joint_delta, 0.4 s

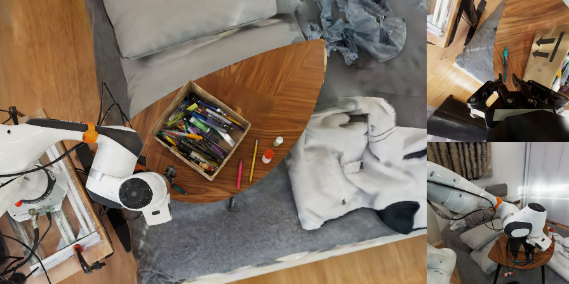R joints -52 -20 16 -146 18 130 13, 374 -231 64, 12 6 -99, 85 50 14, 27. Camera 455 -373 1290, 8 16 -98, 88 -48 0

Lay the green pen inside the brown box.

R505514506490507523500501
